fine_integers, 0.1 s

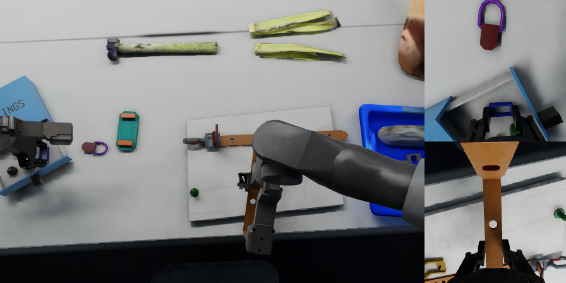R 394 -96 88, -3 5 -100, 17 99 4, 26. L 516 392 26, 0 -8 -100, -100 -4 0, 33. Camera 279 3 850, 28 -2 -96, -6 -100 0
39395,-9619,8840,-2594,-31008,-696,2560,51592,39240,2616,22205,-21347,905,3326

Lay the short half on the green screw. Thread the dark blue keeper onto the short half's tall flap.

39227,-8375,8842,-5014,-30601,-1377,1374,51603,39258,2615,22210,-21344,927,2166
